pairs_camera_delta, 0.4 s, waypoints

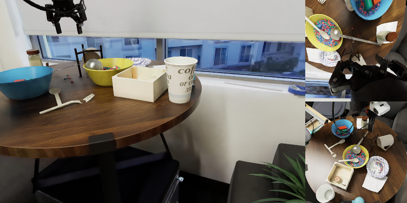R -317 -260 781, 3 87 49, -97 -9 23, 88. Camera 245, -2 -91 -42

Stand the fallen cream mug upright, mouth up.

position x=+25 y=-12 z=+74 rotation rx=+2.9 ry=-19.0 rz=-9.7
